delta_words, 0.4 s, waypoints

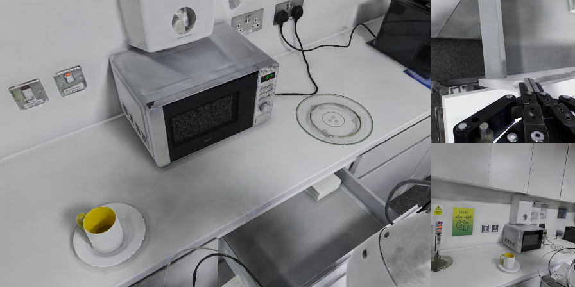R 113 876 284, 31 78 55, 75 -55 35, 0. Camera 869, 0 73 68, 100 0 0

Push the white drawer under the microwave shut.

R right 68 down 18 near 6 tipnear 6 cw 3 tipright 9 close 1
